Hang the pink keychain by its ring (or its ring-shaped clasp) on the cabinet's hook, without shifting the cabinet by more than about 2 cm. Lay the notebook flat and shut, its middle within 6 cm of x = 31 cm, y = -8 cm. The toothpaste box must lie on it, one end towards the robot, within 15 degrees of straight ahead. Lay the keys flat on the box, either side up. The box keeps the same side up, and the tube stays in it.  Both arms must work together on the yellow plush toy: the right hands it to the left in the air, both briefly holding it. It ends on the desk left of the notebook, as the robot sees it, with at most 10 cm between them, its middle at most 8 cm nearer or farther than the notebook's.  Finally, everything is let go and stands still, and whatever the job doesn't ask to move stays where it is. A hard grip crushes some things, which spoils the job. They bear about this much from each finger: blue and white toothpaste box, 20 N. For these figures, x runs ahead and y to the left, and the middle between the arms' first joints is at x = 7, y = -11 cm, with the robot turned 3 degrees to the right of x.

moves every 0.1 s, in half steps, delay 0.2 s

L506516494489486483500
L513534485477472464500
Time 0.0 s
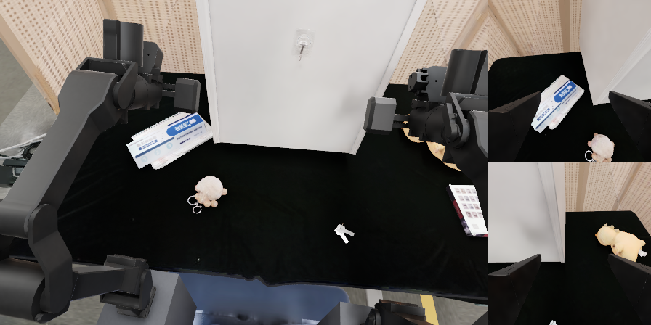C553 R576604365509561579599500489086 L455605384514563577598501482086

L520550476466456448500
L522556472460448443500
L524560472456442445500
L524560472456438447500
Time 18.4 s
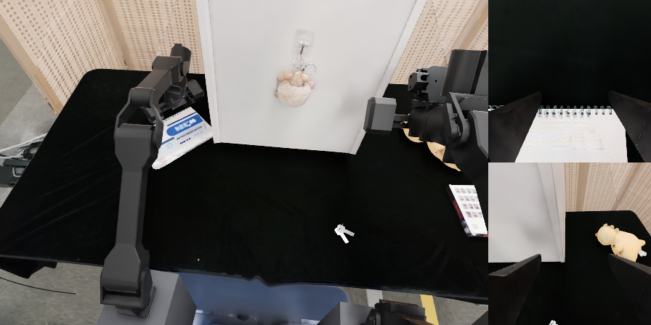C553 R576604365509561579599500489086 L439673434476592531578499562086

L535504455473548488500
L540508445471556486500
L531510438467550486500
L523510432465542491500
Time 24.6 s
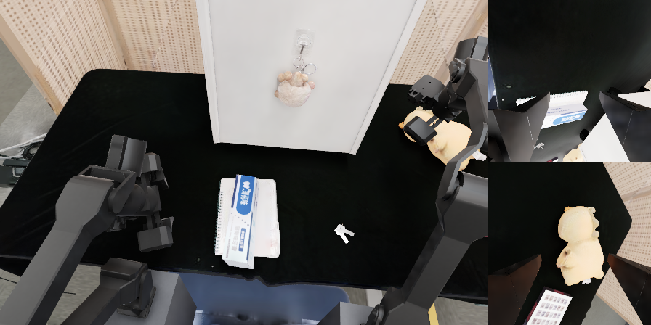C553 R622643398528588538568454557086 L454646337523582553474453584063

hold
hold
hold
hold
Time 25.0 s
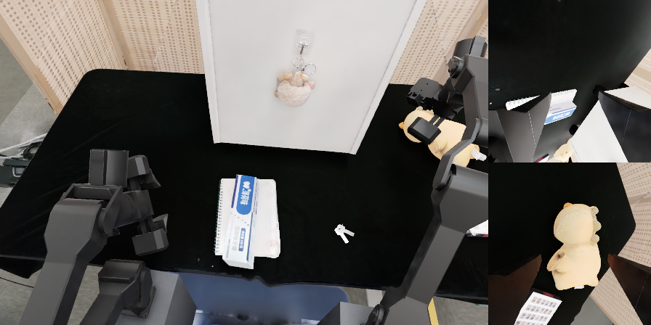C553 R623644399528589537567454559086 L453645337522578558472448581061

R511520515498496498500
R526546528494494494500
R529560534494494494500
R526560530496494496500
R522554526
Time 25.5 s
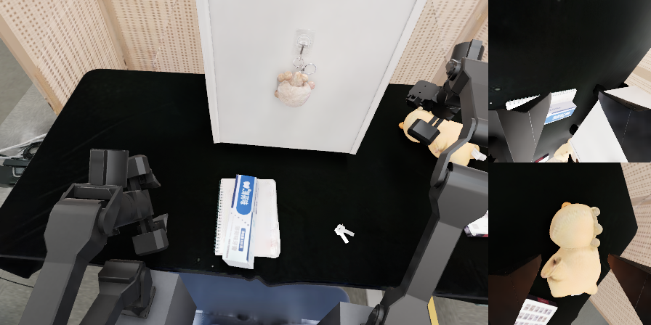C553 R627653404529589535564454562086 L453645337522578558473448581061

R522552522
R517544519
R515540519
R509522509500500500495
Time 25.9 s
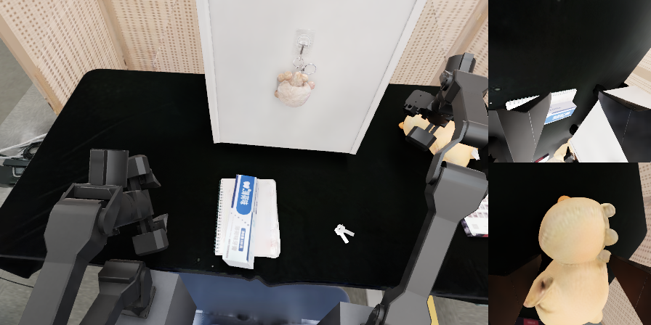C553 R631663408529589535563454563086 L453645337522578558473448581061

R502510502500500500495
R500502500500500500492
R502502498500500500492
R500500500500500500492
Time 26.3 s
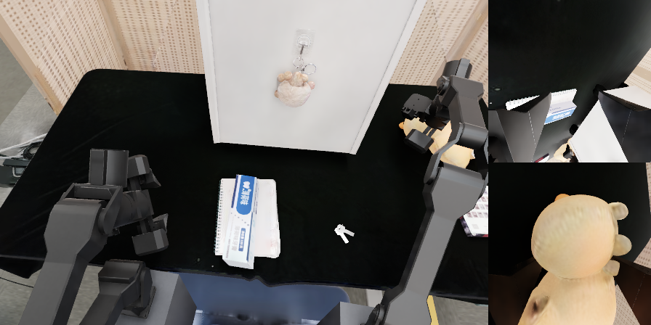C553 R631665409529589536563454563079 L453645337522578558473448581061

R500502500500500500492
R500500500500500500495
R500500500500500500492
R500502500500500500495
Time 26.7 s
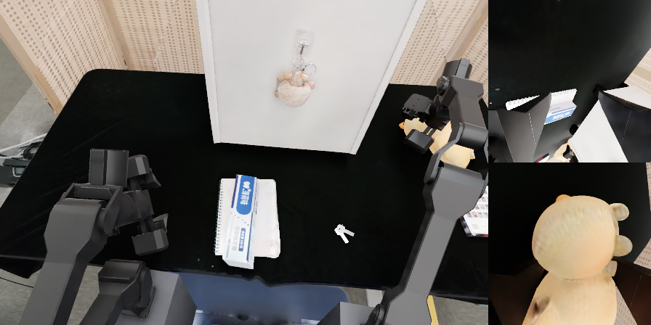C553 R631665409529589536563454563073 L453645337522578558473448581061

R500500500500500500495
R500500500500500500506
hold
hold
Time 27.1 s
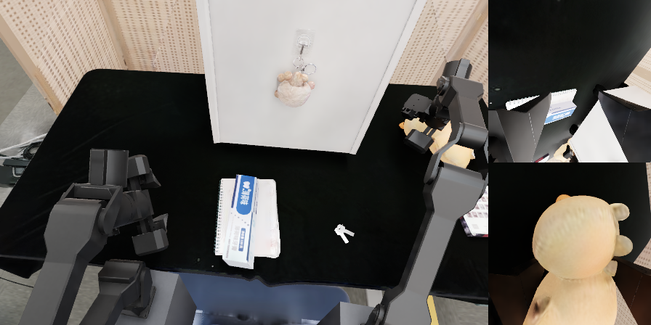C553 R631665409529589536563454563073 L453645337522578558473448581061

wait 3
R496468478
R495436456500504500500
R468424426507524510500
R443430408514544521500
R420456398516560531500
R412472396519566535500
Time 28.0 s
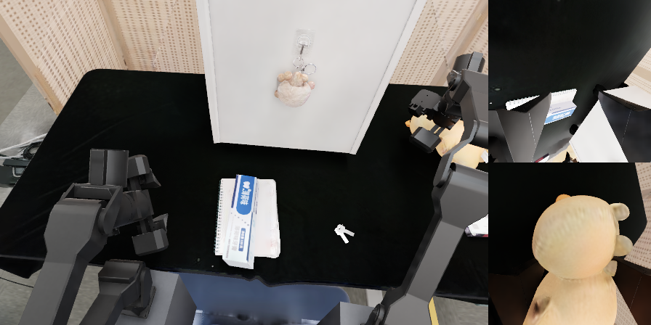C553 R626652396528590534574457551073 L453645337522578558473448581061

R404476399519570535500
R400476401519570535500
R393474410517566535500
R389476416514562533500
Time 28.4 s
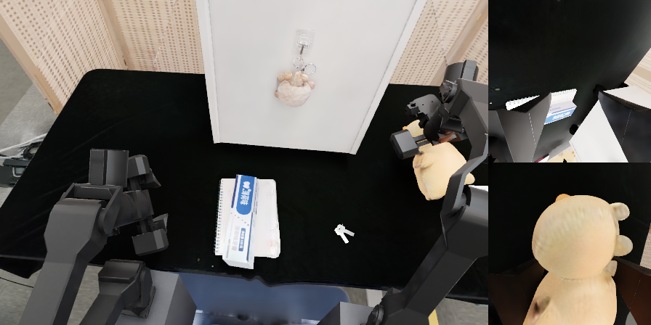C553 R605645373523592532597476499073 L453645337522578558473448581061

R380476429510554531500
R375476437510548529500
R370478445508542529500
R368482448506538530500
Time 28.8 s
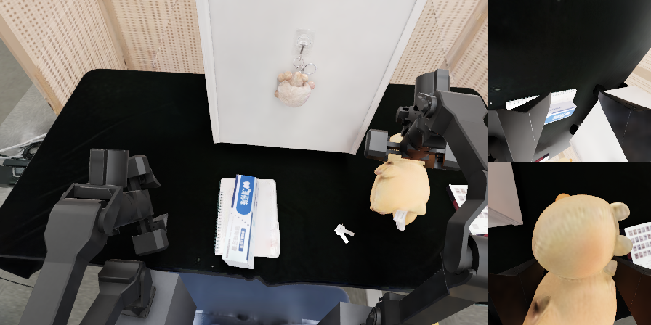C553 R581640359516594530593496462073 L453645337522578558473448581061

R366488450502534528500
R366492452500532526500
R364498456498530524500
R363500458496528524500
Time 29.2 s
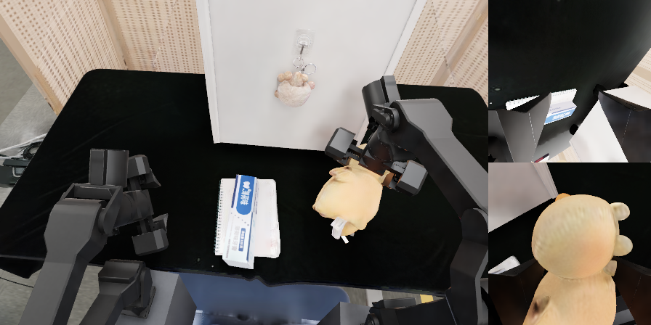C553 R558638350508596528582510444073 L453645337522578558473448581061

R360500472496530522500
R359500486493534521500
R358500510492542521500
R364500526491548519500
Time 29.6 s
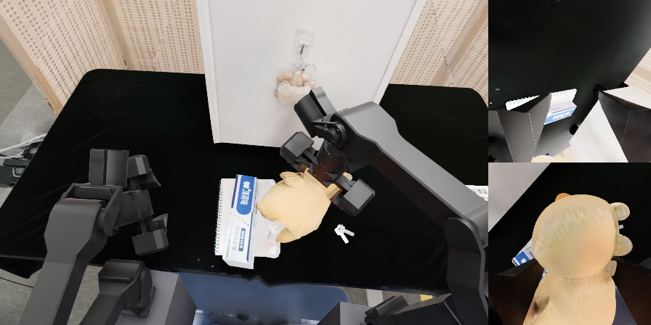C553 R527638344500597523563518424073 L453645337522578558473448581061

R369500542491558517500
R373498549491566515500
R410498553493552511500
R442498552496534506500
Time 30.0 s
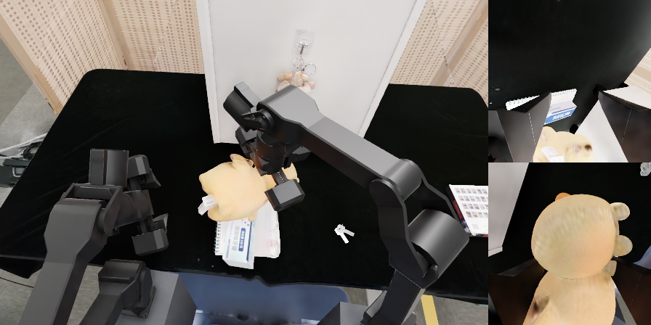C553 R504639351499598518531517406073 L453645337522578558473448581061

R476498532498514502500
R493498511
hold
hold
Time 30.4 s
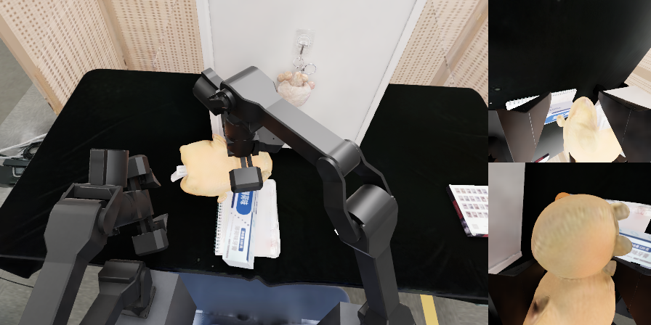C553 R497639358500599516516516403073 L453645337522578558473448581061

hold
L514510523508492499500
L527520546518484499500
L536520549518482495500
L535514542514486493500
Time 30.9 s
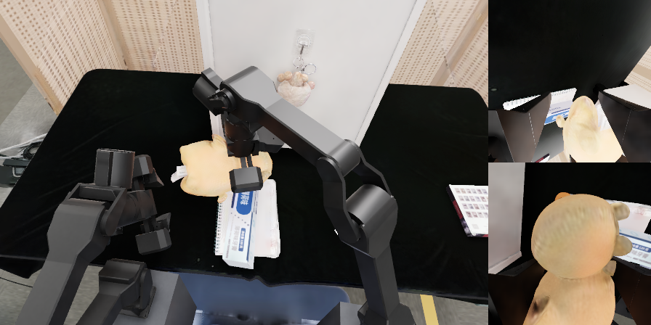C553 R497639358500599516516516403073 L457647343519573565467442575061

L538508529506494496500
L538504523
L523498512502500500495
L506498504502500500495
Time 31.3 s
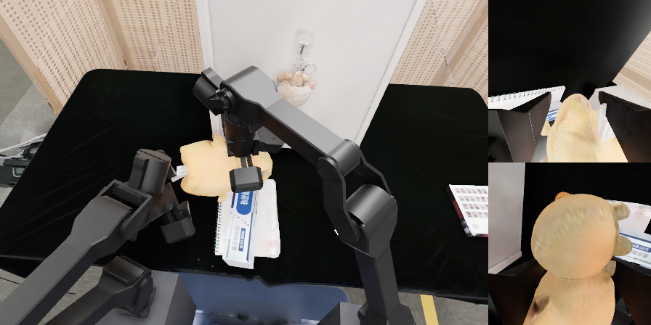C553 R497639358500599516516516403073 L464650348518571568463441572058

L500500500500500500490
L500500500500500500490
L500500500500500500490
L500500498500500500490
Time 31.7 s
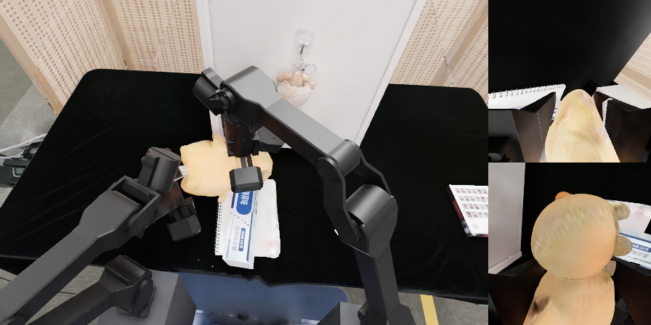C553 R497639358500599516516516403073 L464650349518571568463440571043

L500500500500500500490
L500500500500500500490
L500500500500500500490
L500500500500500500490
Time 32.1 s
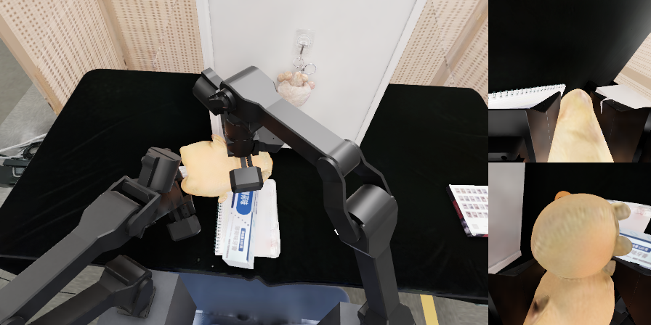C553 R497639358500599516516516403072 L464650349518571568463440571035

L500500500500500500490
L500500502500500500495
L500500500500500500495
L500500500500500500495
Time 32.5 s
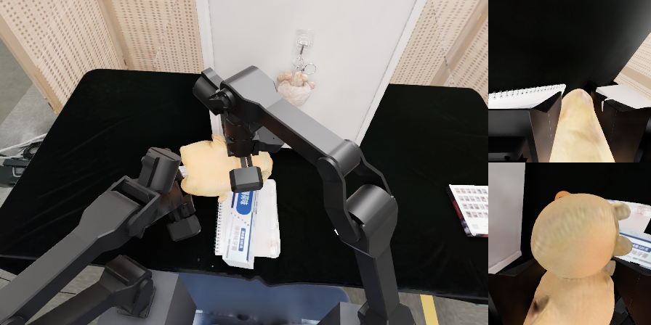C553 R497639358499599516516516403072 L464650349518571568464440572033

L500500500500500500505
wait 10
R500500498500500500514
R500500500500500500513
R500500500500500500507
hold
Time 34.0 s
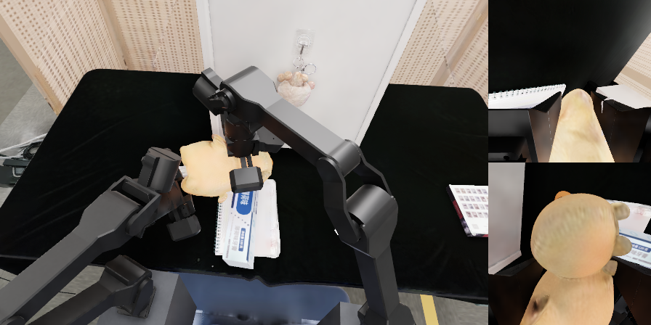C553 R497639358500599516516516403088 L464650348518571568464441572034

hold
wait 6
R502474496
R503448490
R503424486513500509500
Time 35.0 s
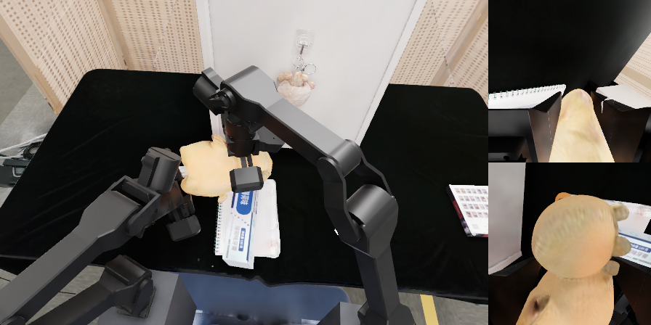C553 R497636357499599516516516403084 L464650349518571568463440571034

R505418484523500518500
R542474469514478505495
R581528454501456488495
R600566444492446477492 L466500499486504501500
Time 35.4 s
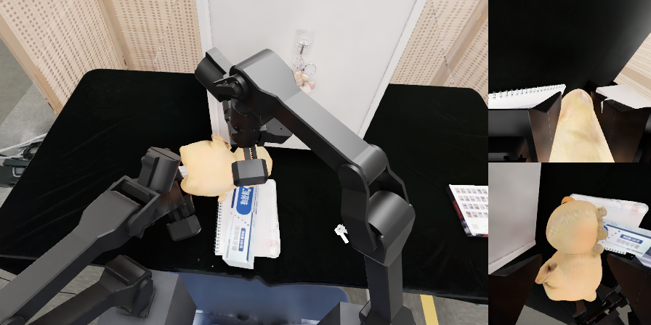C553 R499624354491596526518527405081 L464650349518571568463440571034

R600566444491448481492 L432500497470508502500
R600568446489450481495 L411502495464510499500
R605570450487450481492 L409504495464512497500
R607570456487456487492 L407512495464510495500
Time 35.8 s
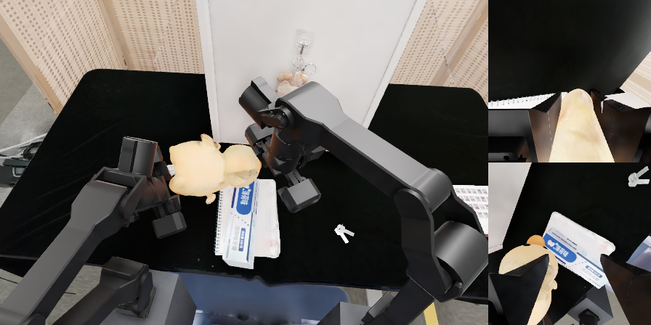C553 R520638343497599517554516417070 L453650348520581555466453582034

R612572464487466489492 L407516495466510495500
R613568480487476493492 L409528495465508493500
R612564490486482495492 L412534497465510493500
R592550497488490497492 L419546496466512495500
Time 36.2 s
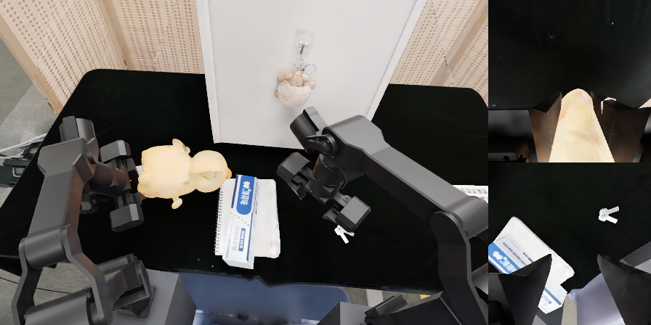C553 R542651336501600507574504433043 L434653346526591532470477593034

R568538499492492499492 L425556495468514496500
R534520501496496500492 L452564498480506497500
R510508499 L474564500492498499500
R498500498500500500492 L492552501
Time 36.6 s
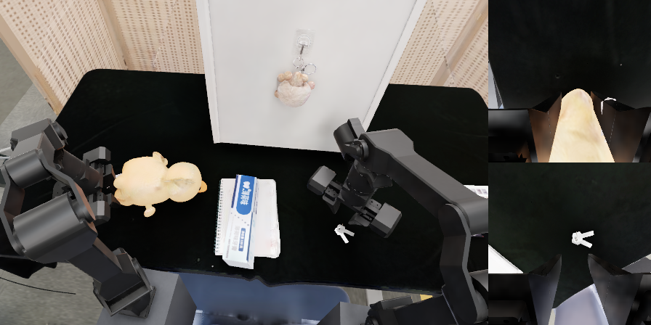C553 R556659336501600501578500437031 L420665346531594510477497597034

R500500500500500500506 L496536500
L500518500
L502506498
L502504498
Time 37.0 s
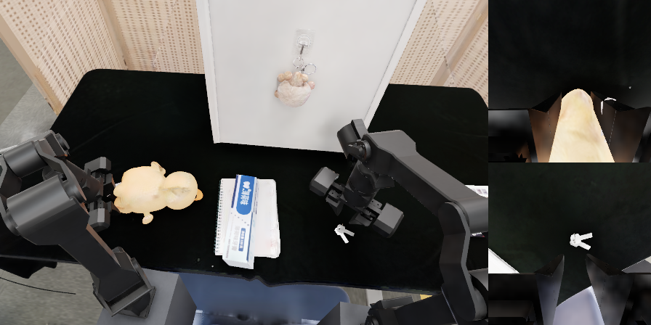C553 R556659336501600501578500437030 L419671346531594511476497597034

L502504496
L502502498
L502504498
L502504496
L502502498
L504504496
L504504496
L504504496
L502504498
hold
L502502498500500500524
L502502498500500500524
L502504496498500498514
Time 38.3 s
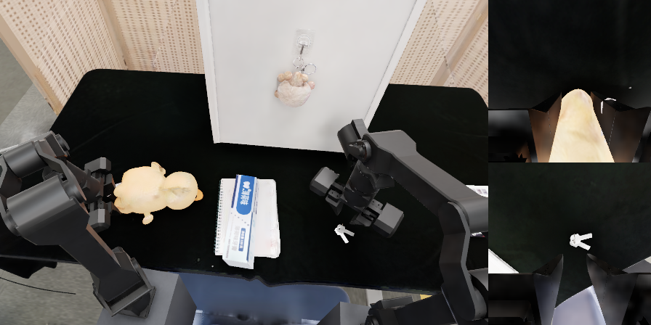C553 R556659336501600501578500437030 L419671346531594511475497597043

hold
hold
hold
hold
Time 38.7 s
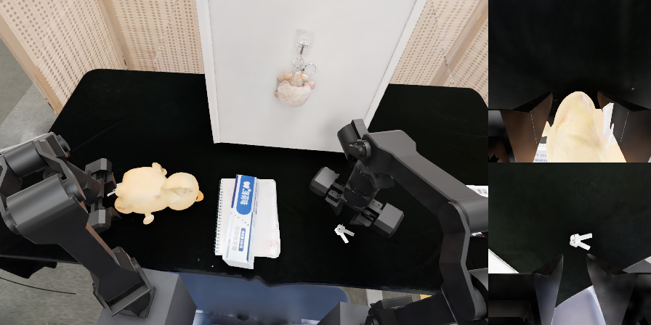C553 R556659336501600501578500437030 L419671346532594510475498597058

L477488494
L453478487
L441456484498492500500
L443442486498486500500
L439420488500480500500
L437410487500478500500
